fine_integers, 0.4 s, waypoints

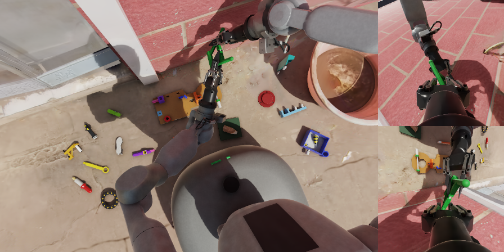R 607 -89 335, 26 50 -83, -4 86 51, 20. L 554 -90 375, 77 -45 45, 15 -55 -82, 27. Camera 312 99 1142, 5 -2 -100, -32 -95 0
60748,-8950,33508,487,27718,7666,2035,55358,-8995,37462,-9401,10614,-21897,2716

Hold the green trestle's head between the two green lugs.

59707,-10085,32353,429,27784,7771,0,55682,-8731,38252,-9293,10379,-21948,2260
